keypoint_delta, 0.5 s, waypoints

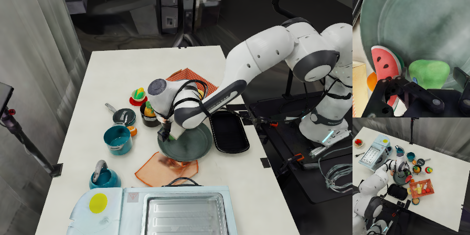R -7 812 636, 17 97 18, -65 25 -72, 88. Camera 843, 0 74 67, 100 0 0

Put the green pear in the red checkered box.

R501500500475509472528490530
